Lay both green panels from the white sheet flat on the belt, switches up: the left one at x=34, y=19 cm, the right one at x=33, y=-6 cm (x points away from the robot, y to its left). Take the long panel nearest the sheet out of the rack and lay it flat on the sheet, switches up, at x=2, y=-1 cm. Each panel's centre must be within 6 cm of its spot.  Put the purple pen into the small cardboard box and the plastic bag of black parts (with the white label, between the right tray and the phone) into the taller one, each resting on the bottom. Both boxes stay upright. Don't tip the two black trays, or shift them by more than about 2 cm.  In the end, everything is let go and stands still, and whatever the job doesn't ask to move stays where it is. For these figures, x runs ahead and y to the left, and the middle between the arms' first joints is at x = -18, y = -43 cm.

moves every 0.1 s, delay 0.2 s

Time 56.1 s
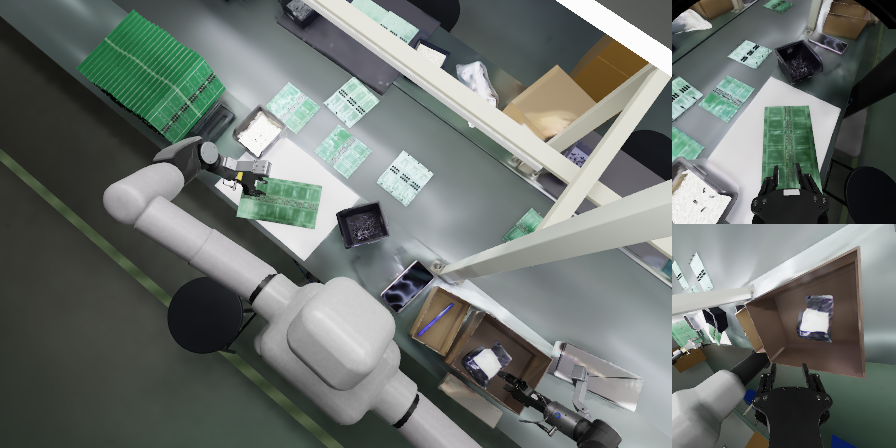C578 R620800201457584532546552427048e593694156 L447822345550586491481501402032e404700304

hold
hold
hold
hold
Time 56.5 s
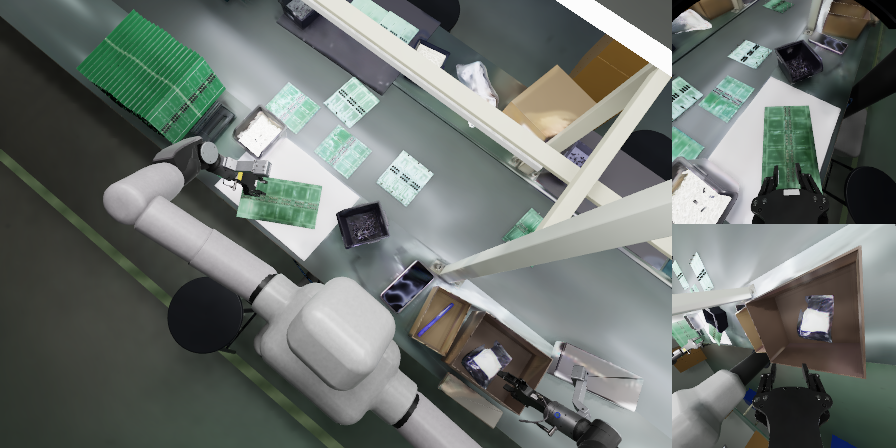C578 R620800201456584533546552428048e593694156 L447822345550586491481501402032e404700304

hold
hold
hold
hold
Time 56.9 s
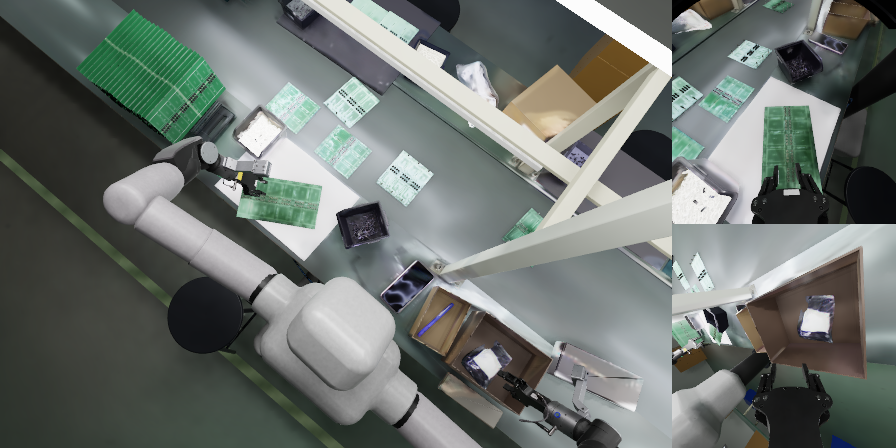C578 R620800202456584533546552428048e593694156 L447822345550586491481501402032e404700304

hold
hold
hold
hold
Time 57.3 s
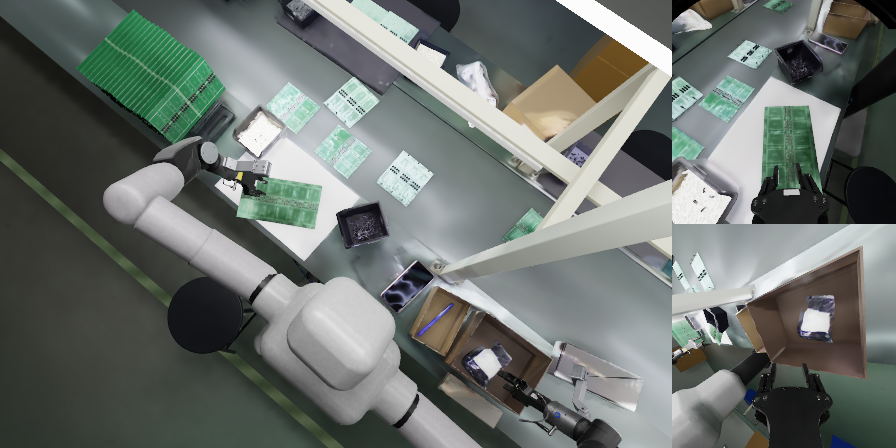C578 R620800202456584533546552428048e593694156 L447822345550586491481501402032e404700304

done
